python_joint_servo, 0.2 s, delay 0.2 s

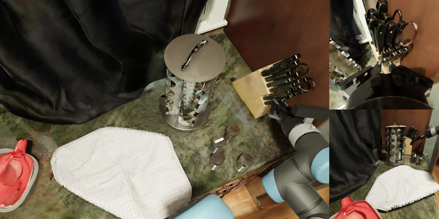R joints -237 -79 119 -171 -42 -31, 572 -305 192, 86 3 -51, -5 -99 -14, 20. Camera 171 69 939, 46 0 -89, 0 -100 0
arm.servo_j([-4.143, -1.374, 2.082, -2.985, -0.737, -0.549])
arm.gripper.move(0.020)

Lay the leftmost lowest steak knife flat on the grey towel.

arm.servo_j([-4.205, -1.524, 2.030, -2.730, -0.698, -0.622])
arm.gripper.move(0.000)
